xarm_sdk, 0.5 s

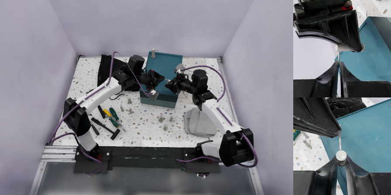R 333 -110 235, 54 81 -25, 83 -56 -3, 13. L 333 -81 281, 6 -91 -42, -30 38 -88, 2. Camera -184 -15 979, 50 2 -87, 2 -100 -1
right.set_servo_cartesian([333.1, -110.4, 235.5, -173.0, -75.5, 49.2])
right.set_gripper_position(132)
left.set_servo_cartesian([333.0, -80.6, 281.3, -115.5, -14.1, -169.3])
left.set_gripper_position(17)

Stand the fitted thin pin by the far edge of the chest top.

right.set_servo_cartesian([332.5, -111.0, 234.3, -173.2, -75.2, 48.7])
right.set_gripper_position(0)
left.set_servo_cartesian([333.7, -80.3, 281.8, -115.5, -13.9, -168.4])
left.set_gripper_position(0)
